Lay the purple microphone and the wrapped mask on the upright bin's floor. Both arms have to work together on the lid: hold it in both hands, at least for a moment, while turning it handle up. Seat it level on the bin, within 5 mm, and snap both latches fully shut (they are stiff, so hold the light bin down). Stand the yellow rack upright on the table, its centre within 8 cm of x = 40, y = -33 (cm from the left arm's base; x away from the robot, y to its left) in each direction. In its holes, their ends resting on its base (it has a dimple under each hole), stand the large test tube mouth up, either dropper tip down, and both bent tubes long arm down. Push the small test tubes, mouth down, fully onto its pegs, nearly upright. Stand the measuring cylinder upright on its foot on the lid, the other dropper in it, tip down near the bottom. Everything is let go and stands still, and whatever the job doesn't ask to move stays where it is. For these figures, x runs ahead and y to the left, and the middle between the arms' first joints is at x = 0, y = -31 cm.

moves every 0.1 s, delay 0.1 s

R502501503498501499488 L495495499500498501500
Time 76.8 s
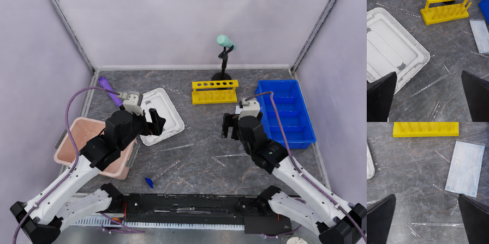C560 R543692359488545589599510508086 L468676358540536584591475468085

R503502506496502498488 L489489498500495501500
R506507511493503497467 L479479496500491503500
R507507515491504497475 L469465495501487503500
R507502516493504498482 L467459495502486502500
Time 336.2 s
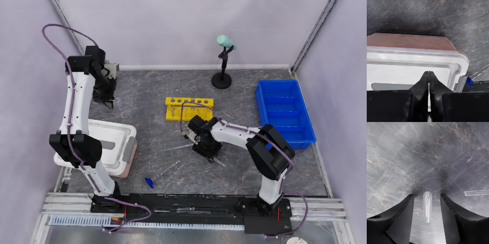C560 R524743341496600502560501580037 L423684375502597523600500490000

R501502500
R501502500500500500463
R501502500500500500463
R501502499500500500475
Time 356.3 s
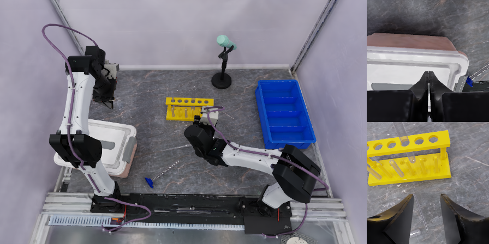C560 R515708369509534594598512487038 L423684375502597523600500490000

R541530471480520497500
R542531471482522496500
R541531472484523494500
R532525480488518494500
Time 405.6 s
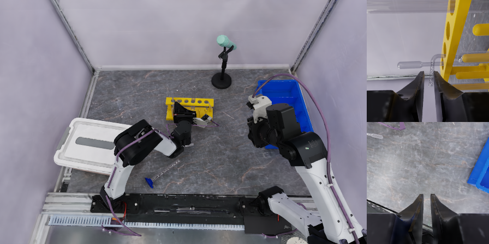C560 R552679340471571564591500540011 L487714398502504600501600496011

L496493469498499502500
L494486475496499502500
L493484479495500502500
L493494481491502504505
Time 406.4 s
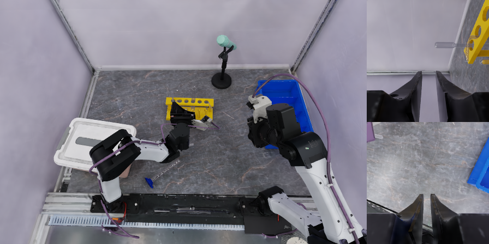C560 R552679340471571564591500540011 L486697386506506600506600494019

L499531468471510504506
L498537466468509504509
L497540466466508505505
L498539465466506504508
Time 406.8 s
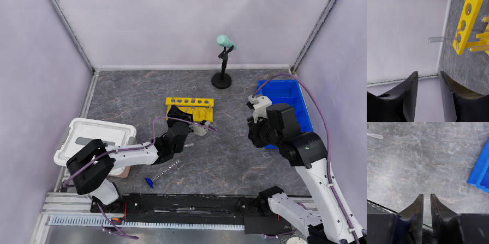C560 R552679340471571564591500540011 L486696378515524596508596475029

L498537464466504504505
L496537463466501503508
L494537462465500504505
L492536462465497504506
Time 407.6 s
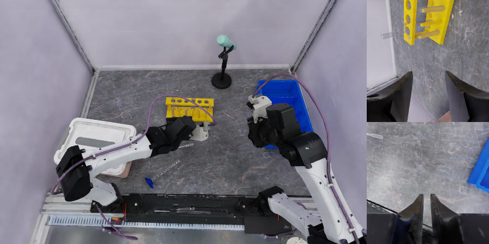C560 R552679340471571564591500540011 L487700363521566572512572431042

L488540460465490509500
L487540459465488510500
L486538459466487511500
L484536460467485511500
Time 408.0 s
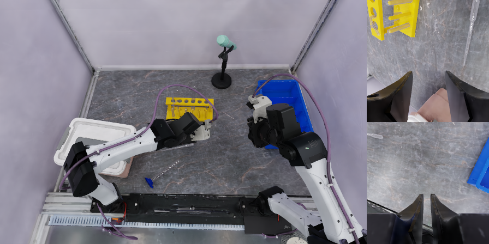C560 R552679340471571564591500540011 L487704355516582554517552416042

L484534460468484512500
L483532461468483513500
L483530461469483514500
L482529463470482515500
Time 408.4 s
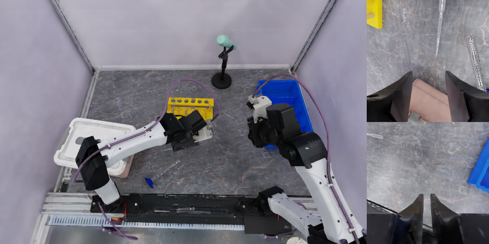C560 R552679340471571564591500540011 L488709348508593535525532409042

L480528464471481516500
L479526466472480516500
L480525467473480517500
L480524468473479518500
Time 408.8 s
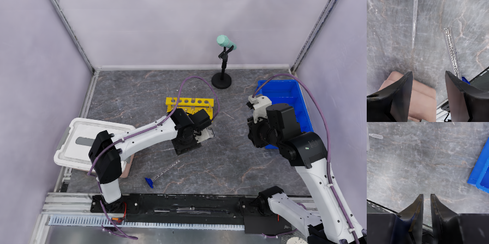C560 R552679340471571564591500540011 L487714341498599516537515408042

L481523468474479519500
L481524469475480519500
L480524470477482519500
L481519474482486516500
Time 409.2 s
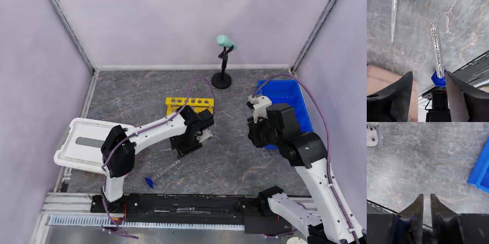C560 R552679340471571564591500540011 L487719337489599498551504414042

L482517479485490514500
L483515483488493512500
L483516485489495512500
L482519486490495512500
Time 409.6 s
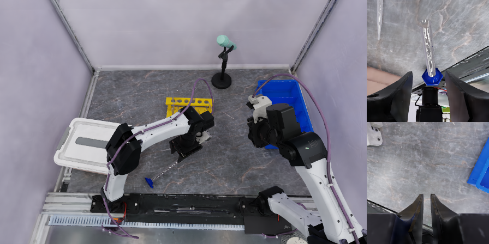C560 R552679340471571564591500540011 L486722335486599491556501417042

L482520486490496512500
L482521486490496511500
L481523486490496512500
L481521485490497512500
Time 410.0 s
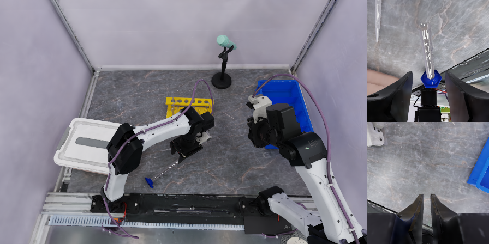C560 R552679340471571564591500540011 L487724335486599491557500418042

L481518486490497512500
L481515486490497511500
L481514485490497511500
L480514485490497511500
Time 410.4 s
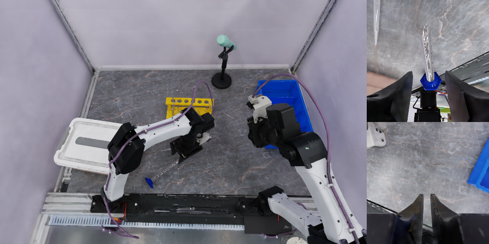C560 R552679340471571564591500540011 L487726335486598490558500418042

L480514485490497512500
L481512487491497511500
L486505490494498508500
L491499493497499505500
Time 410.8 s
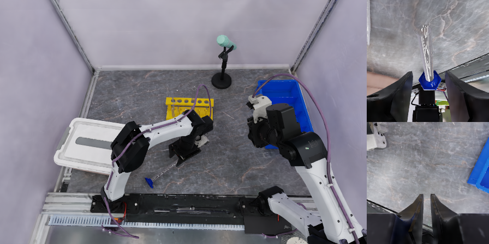C560 R552679340471571564591500540011 L484730333479596484559500420042

L496495496
L498496498
L500497500
L502498501
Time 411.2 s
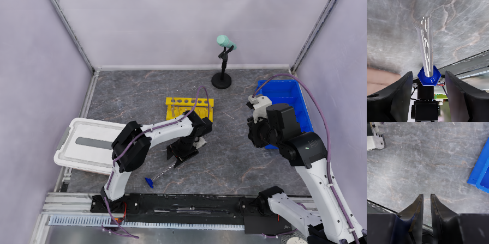C560 R552679340471571564591500540011 L481729331475595481560500420042

L502498501
L502499501
L502499501
L502499501
L502499501
L502499501
L502499501
L502499501
L502499502
L502499502
L502499502
L502499501
L502499501
L499500499
L496501498
L489505492
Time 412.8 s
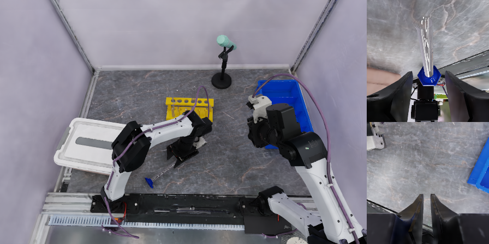C560 R552679340471571564591500540011 L482729331476595482560500420042

L481509487499499500500
L475513482
L476514483499498500500
L484511488
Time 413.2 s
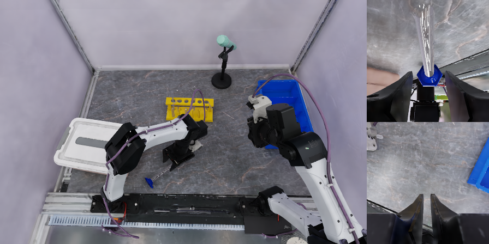C560 R552679340471571564591500540011 L476731327476595481560500420042

L487512491
L490512492
L487513491
L489512492
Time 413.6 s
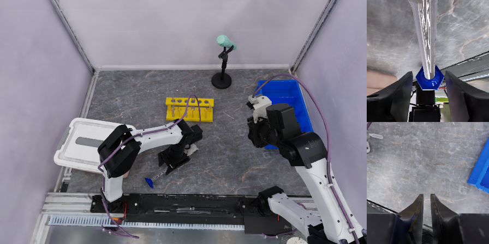C560 R552679340471571564591500540011 L472733324477596482560500420042

L493512495499498500500
L495512496
L495513497
L495513497
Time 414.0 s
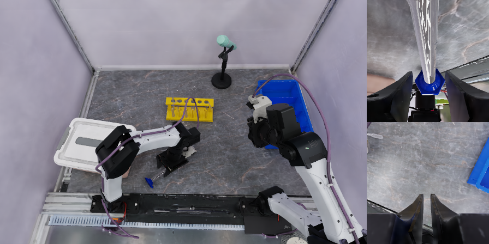C560 R552679340471571564591500540011 L471736323477596482561500421042

L495512497
L495511497
L495510497498498502500
L494509497498498502500
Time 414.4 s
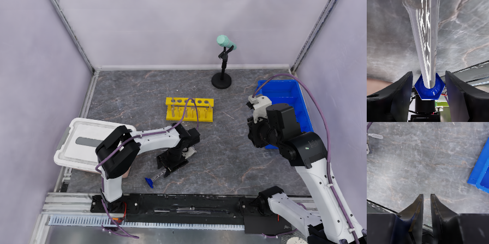C560 R552679340471571564591500540011 L471737323479596483561500421042

L494508497498498503500
L493507496498498503500
L493507496498498503500
L493507496497499503500
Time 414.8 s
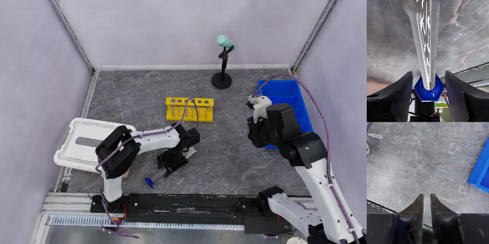C560 R552679340471571564591500540011 L471738323479596483561500421042

L494506497497499503500
L496504498498499502500
L497504498
L498503498
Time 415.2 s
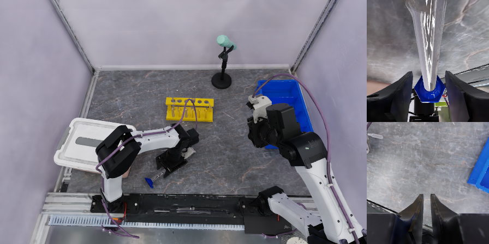C560 R552679340471571564591500540011 L470739323478596482562500422042

L499502499
hold
hold
hold
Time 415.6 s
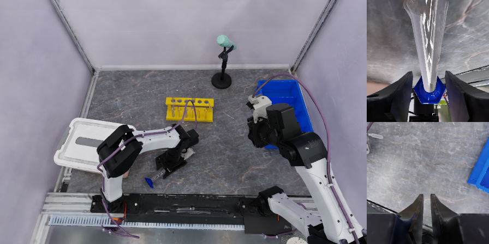C560 R552679340471571564591500540011 L469739323477595481562500422042

L501499500500500500460
L501500500500500500460
L500499500500500500470
L501499500500500500482
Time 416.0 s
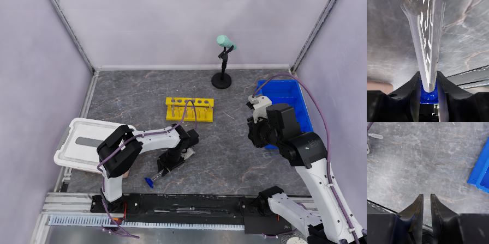C560 R552679340471571564591500540011 L469740323477595481562499422019

L501499500500500500482
L500499500500500500482
L500499500
L500500500
L501499500
L500500500
L500494500
L500489500
L500476500500499498490
L499464501501498497490
L499455501502494492490
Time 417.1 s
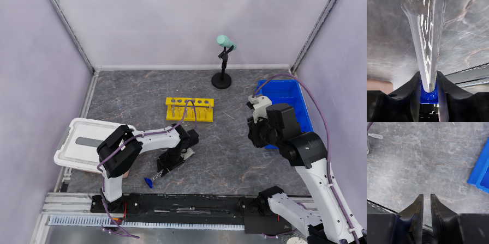C560 R552679340471571564591500540011 L469738322476595480562499422019

L497449502503491488490
L494448500503488485490
L494449499502487484490
L494450499503487482490
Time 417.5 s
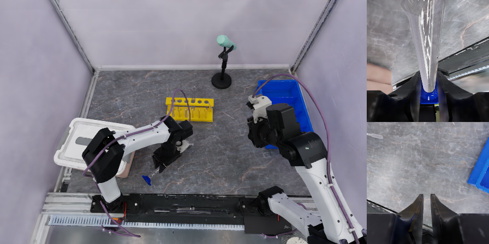C560 R552679340471571564591500540011 L468726323488597481569494428019

L494450499503486481490
L494448499505486479490
L495447500506486478490
L495446501508486478490
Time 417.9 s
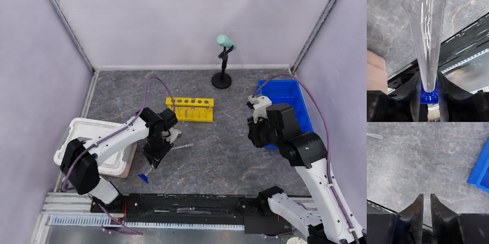C560 R552679340471571564591500540011 L465713324508598484577484439019

L494445502509486478490
L493445503511487479490
L492443504512488479490
L491443505514488480490
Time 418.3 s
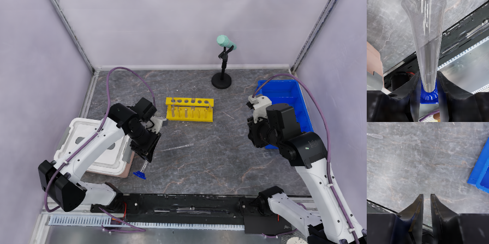C560 R552679340471571564591500540011 L461698325528596495582474450019

L489444507516488480490
L488447508518489481490
L487448509519490481490
L487450511521492483490
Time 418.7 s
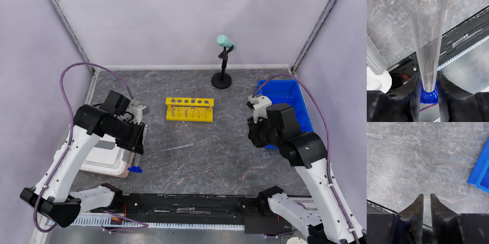C560 R552679340471571564591500540011 L456683327543589514585465460019

L486452514523493485490
L484455516525494487490
L482456518526495489490
L479460521528496491490
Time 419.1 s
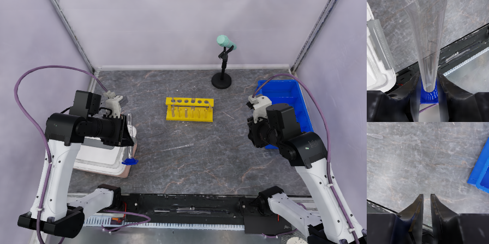C560 R552679340471571564591500540011 L449672331550579535586461467019

L478462523530497493490
L477469525531498496490
L476472527534499498490
L474481529535500501490
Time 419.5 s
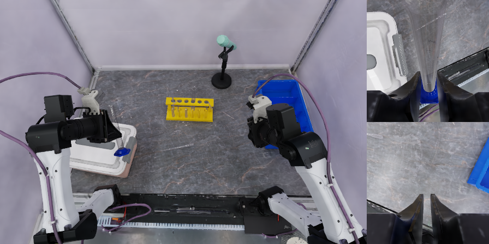C560 R552679340471571564591500540011 L440665336549567556587461471019

L471489531535499503490
L470496531535500507490
L469497531536500510490
L469500530536500514490
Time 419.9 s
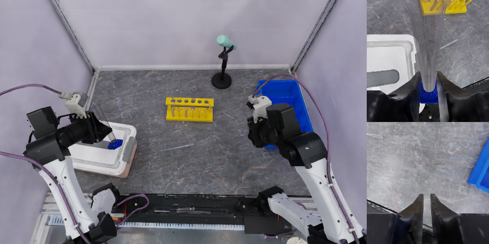C560 R552679340471571564591500540011 L430666342542552575590467472019

L468502529536499516490
L468504525534499519490
L470502522531499520490
L477494518526501518490
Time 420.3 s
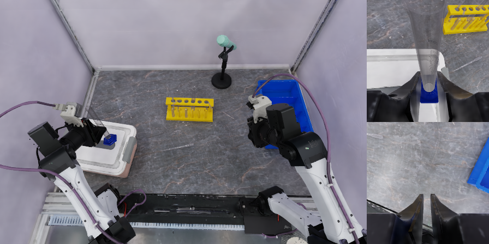C560 R552679340471571564591500540011 L421675347532536587594479474019

L484494515522502516490
L490494512518503515490
L493498509515503513490
L495498507512503511490
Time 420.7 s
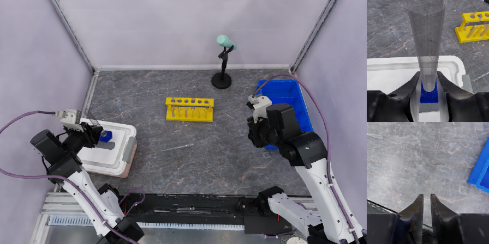C560 R552679340471571564591500540011 L416679350528527592596490474019

L496497506510502509490
L497497505509502508490
L498497504508502508490
L498497504507502507490
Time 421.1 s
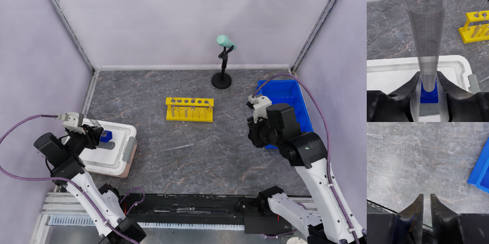C560 R552679340471571564591500540011 L415681351528525593596493473019

L499497504507502507490
L499498504507502507490
L499496503507502507490
L499493503507502506490
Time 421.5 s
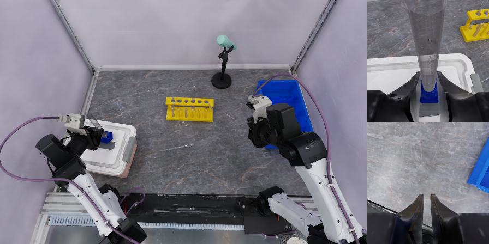C560 R552679340471571564591500540011 L415684351527524593596494473019

L498491504507502506490
L499491504506502506490
L499491503506502506490
L499491503506502506490
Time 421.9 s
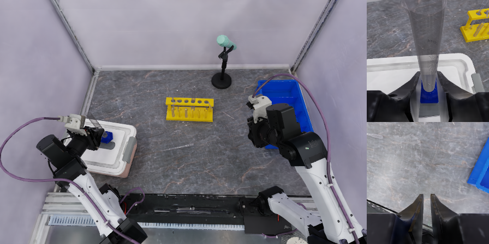C560 R552679340471571564591500540011 L415684351527524593596495473019

L499492503506502505490
L499493502505502505490
L499496502503501503490
L499498501
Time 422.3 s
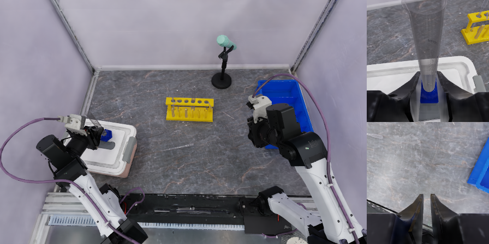C560 R552679340471571564591500540011 L415682352528521594596499471019

hold
hold
hold
hold
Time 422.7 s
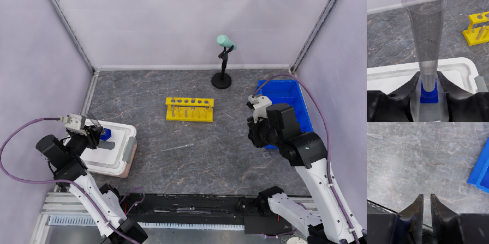C560 R552679340471571564591500540011 L415681352528520594596501471019

hold
L500502499
L500503499
L500505499
L500507500
L500507500
L499506500
L499504500
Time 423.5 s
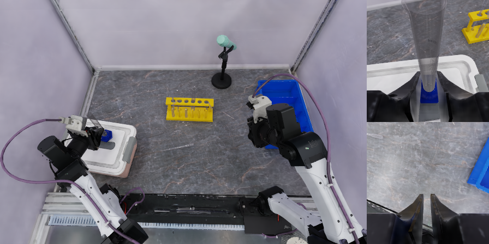C560 R552679340471571564591500540011 L415684352529521594596500471019

L499504501
L499504501
L498504501
L499504501
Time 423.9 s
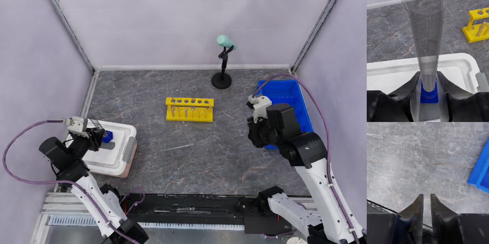C560 R552679340471571564591500540011 L415685352529520594596500471019

L500500500
L500500500500500500490
hold
hold
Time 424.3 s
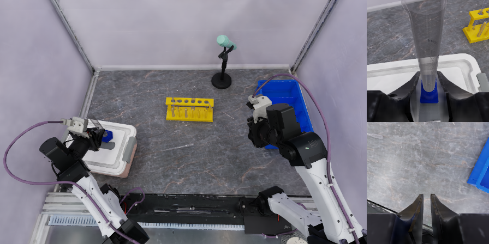C560 R552679340471571564591500540011 L415685352529519594596502470019

R500495500
R500489500
R500483500 L500500500499500500514
R500476499 L500500500500500500506
R500489498 L500500500499500499521
R501504497 L500500500499500499512
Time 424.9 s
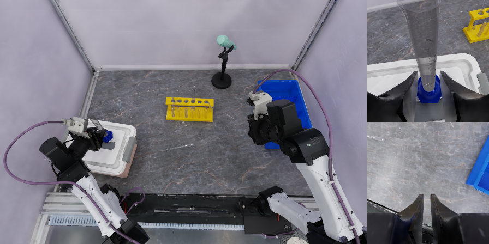C560 R552675341471571564591500541011 L415685352529519594595502470028

R502515496 L500500500500500499515
R501517497 L500500500500500499505
R500508500 L498499496
R498501503503500501500 L497497492
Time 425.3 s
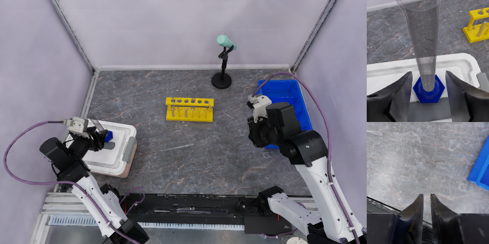C560 R553679339472573562591500540011 L415685352529519594596502470043

R498498504504500501500 L495495483
R499498503503500501500 L496492476
R499498502 L498487473501503504500
R499498502 L503487473501505505500
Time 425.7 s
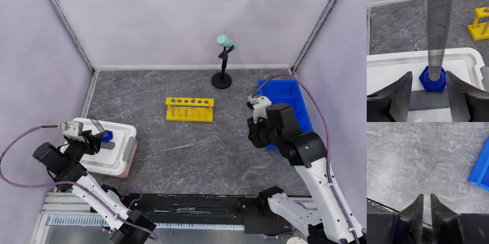C560 R553679339472572563591500540011 L411685347523520595597502476043

R499498502 L510487479503507510500
L514487484504508515500
L516485488506507520500
L514480490508506524500
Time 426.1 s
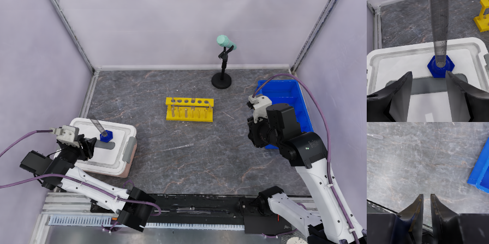C560 R552679340471571564591500541011 L408681341522523595596513475043

L511473492508505525500
L510468494508504525500
L512459497508504521500
L513454499507503516500
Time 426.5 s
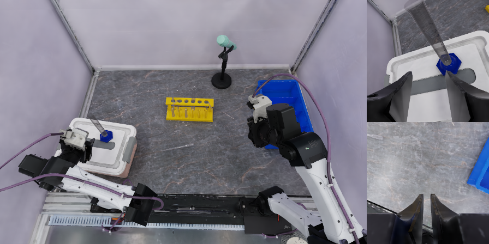C560 R552679340471571564591500541011 L409674339519524595588538473043

L514455500506503511500
L516453501503503503500
L517453502501503495500
L516458503499503490500
